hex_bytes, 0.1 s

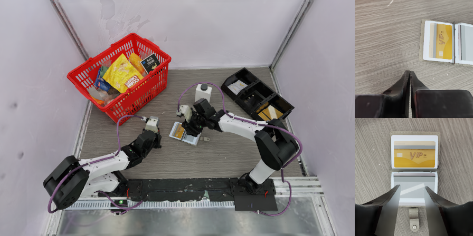R 33 882 445, -62 75 24, 36 0 93, 39. L -120 891 414, 30 51 81, 95 -15 -27, 0. Camera 952, -3 86 50, 100 3 0

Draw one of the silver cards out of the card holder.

7E480181A8067FB8038B28108018028098197EEFFF
